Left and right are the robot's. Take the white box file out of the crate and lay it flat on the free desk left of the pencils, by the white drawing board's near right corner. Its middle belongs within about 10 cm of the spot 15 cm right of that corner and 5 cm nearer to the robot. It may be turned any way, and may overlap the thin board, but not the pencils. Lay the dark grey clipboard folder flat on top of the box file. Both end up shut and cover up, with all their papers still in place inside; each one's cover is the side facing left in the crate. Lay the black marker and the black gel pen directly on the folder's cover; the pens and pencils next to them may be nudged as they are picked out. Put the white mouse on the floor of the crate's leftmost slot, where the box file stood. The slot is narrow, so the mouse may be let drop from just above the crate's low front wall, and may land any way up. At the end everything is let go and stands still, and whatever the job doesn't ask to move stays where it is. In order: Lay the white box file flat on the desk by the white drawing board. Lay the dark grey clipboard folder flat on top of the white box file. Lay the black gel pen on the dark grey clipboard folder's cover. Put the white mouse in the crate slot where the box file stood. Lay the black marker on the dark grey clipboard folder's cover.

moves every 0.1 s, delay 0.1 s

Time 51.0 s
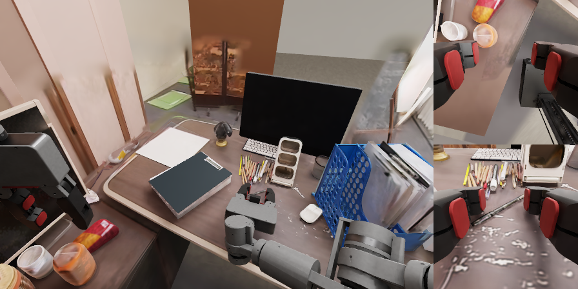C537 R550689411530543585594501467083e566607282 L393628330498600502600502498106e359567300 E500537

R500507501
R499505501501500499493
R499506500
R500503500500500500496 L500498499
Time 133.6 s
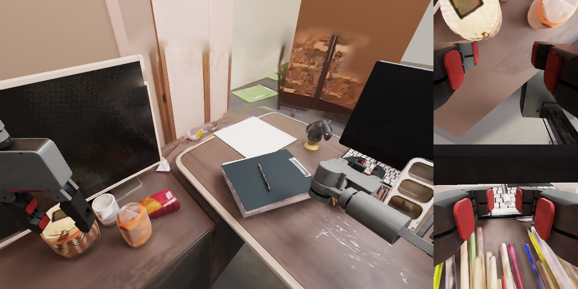C537 R663655414578527556558500419043e613603297 L390632333498600502600502498106e355571303 E500537

R501501501500499500514
R502502501
R502502501
R501502502500500500513
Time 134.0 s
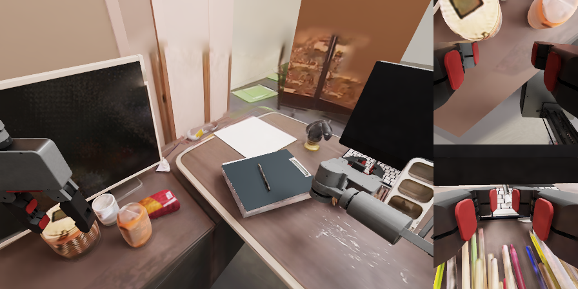C537 R663654415578527557559501419046e613603297 L390632333498600502600502498106e355571303 E500537

R502501502
R501501501
R500501500501500500511
hold
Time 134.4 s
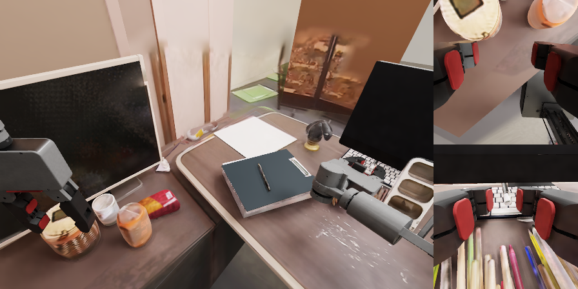C537 R664655415578527557559500419049e613603297 L390632333498600502600502498106e355571303 E500537

hold
R500500500500500500508
hold
R500500500500500500507
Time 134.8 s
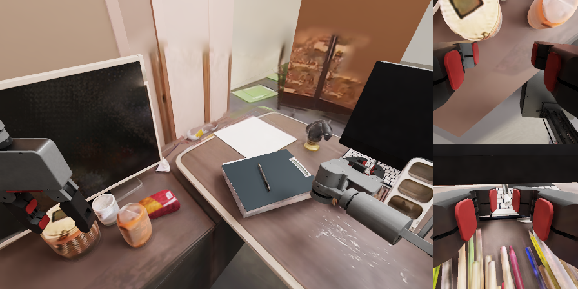C537 R664655415578527557559501419045e613603297 L390632333498600502600502498106e355571303 E500537

hold
hold
R500500500500500500509
hold
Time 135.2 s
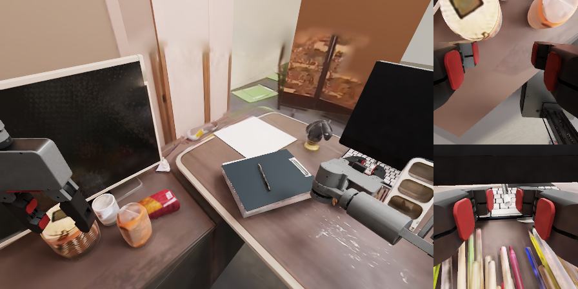C537 R665655415578527557559501419053e613603297 L390632333498600502600502498106e355571303 E500537

hold
R500501500500500500511
hold
hold
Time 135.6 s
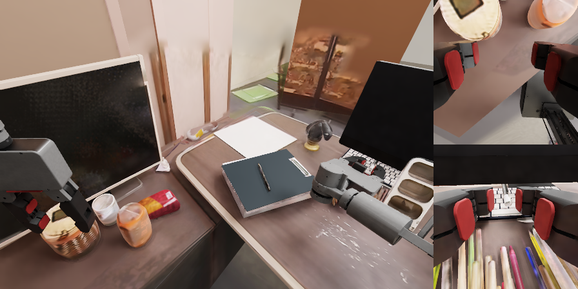C537 R664655415578527557559501419043e613603297 L390632333498600502600502498106e355571303 E500537

R500500500500500500514
hold
hold
R500501500500500500514
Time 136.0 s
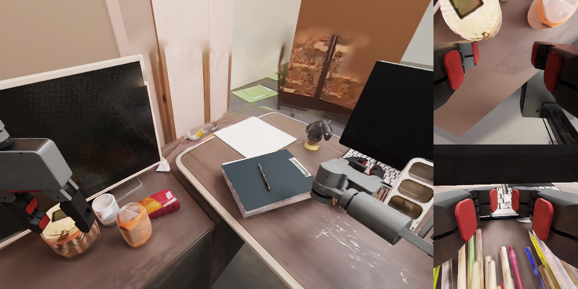C537 R664655415578527557559501419046e613603297 L390632333498600502600502498106e355571303 E500537

hold
hold
R500500500500500500510
hold
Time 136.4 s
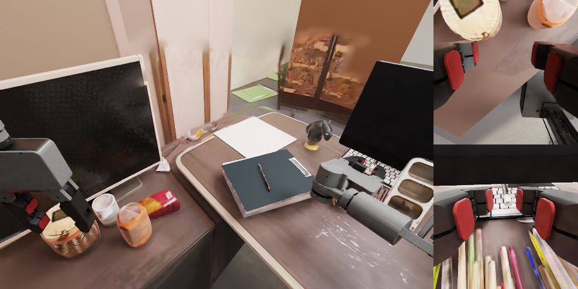C537 R664655415578527557559501419047e613603297 L390632333498600502600502498106e355571303 E500537

R500501500500500500507
hold
hold
R500500500500500500508
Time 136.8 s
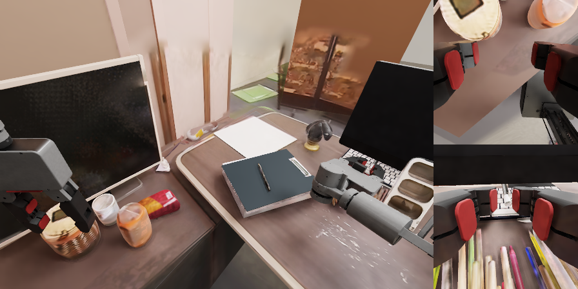C537 R664655415578527557559501419045e613603297 L390632333498600502600502498106e355571303 E500537

hold
hold
R500500500500500500510
hold
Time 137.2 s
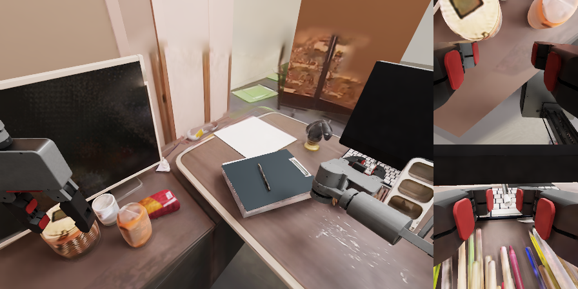C537 R664655415578527557559501419054e613603297 L390632333498600502600502498106e355571303 E500537

hold
R500501500500500500514
hold
hold
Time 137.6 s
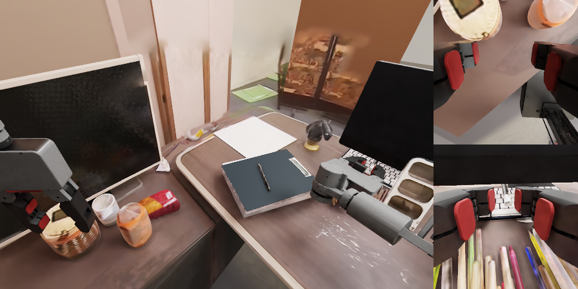C537 R664655415578527557559501419043e613603297 L390632333498600502600502498106e355571303 E500537

R500500500500500500511
hold
hold
R500501500500500500510
